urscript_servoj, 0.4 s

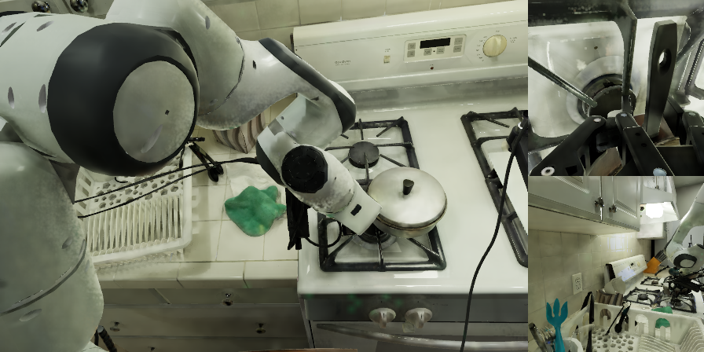R joints -19 23 -12 -130 119 180 -55, 411 -351 54, 36 -28 -89, 93 2 37, 36. Camera -49 -270 772, 62 13 -78, 2 -99 -15
servoj([-0.3320, 0.4006, -0.2139, -2.2622, 2.0837, 3.1408, -0.9636])
rq_move(153)

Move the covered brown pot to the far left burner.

servoj([-0.3497, 0.4449, -0.2172, -2.2117, 2.0626, 3.1328, -0.9642])
rq_move(193)
